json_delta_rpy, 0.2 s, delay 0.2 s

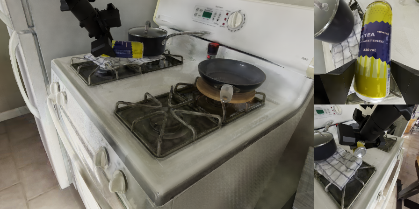R 533 282 111, 58 9 -81, -38 -85 -36, 55. Camera 227 -371 337, 52 66 -54, 80 -59 5

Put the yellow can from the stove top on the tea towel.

{"arm": {"position": {"x": -9.9, "y": 31.4, "z": -4.7}, "rotation": {"roll": 1.0, "pitch": -0.7, "yaw": 6.1}, "grip": 0.49}}
